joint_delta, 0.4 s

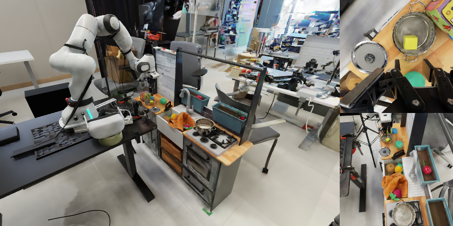R joints 36 47 -16 -109 26 154 42, 585 198 227, 3 1 -100, 64 76 3, 43. Camera -124 -1055 890, 50 69 -52, 81 -59 0

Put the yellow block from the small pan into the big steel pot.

R515536498540495472539501
